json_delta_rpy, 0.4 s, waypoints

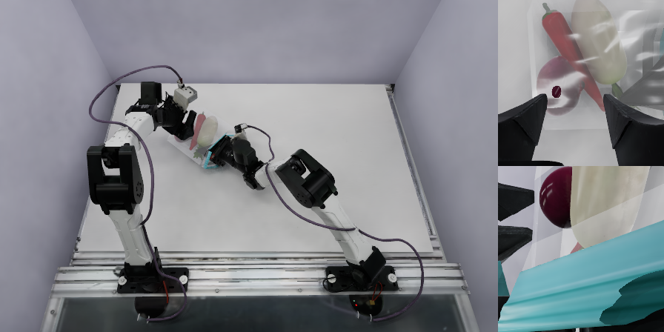R 434 187 45, 64 76 -14, 14 -29 -95, 0. L 488 242 104, 53 -46 -71, -65 -76 1, 65. Camera -170 29 967, 50 -1 -86, -1 -100 0

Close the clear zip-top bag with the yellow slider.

{"right": {"position": {"x": -0.6, "y": -5.4, "z": -1.4}, "rotation": {"roll": -0.4, "pitch": 0.3, "yaw": 0.2}}, "left": {"position": {"x": -4.9, "y": -0.2, "z": -3.9}, "rotation": {"roll": 0.0, "pitch": 1.5, "yaw": 0.1}}}
